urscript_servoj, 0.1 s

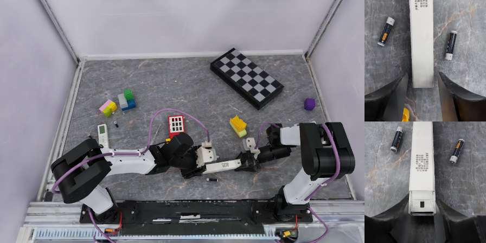R joints 0 96 32 -41 -65 -105, 173 -163 19, -11 91 -40, 99 11 -1, 29. L joints -57 90 37 7 19 19, 157 -22 37, 9 -73 -67, -99 -11 -1, 40. Camera -164 13 955, 49 3 -87, 0 -100 -3
servoj([0.0049, 1.6825, 0.5578, -0.7080, -1.1424, -1.8362]) # right
rq_move(167) # right
servoj([-1.0003, 1.5724, 0.6488, 0.1294, 0.3272, 0.3349]) # left
rq_move(133) # left

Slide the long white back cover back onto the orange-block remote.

servoj([0.0040, 1.6821, 0.5660, -0.6962, -1.1167, -1.8232]) # right
rq_move(225) # right
servoj([-0.9842, 1.5396, 0.5906, 0.1257, 0.3290, 0.3557]) # left
rq_move(131) # left
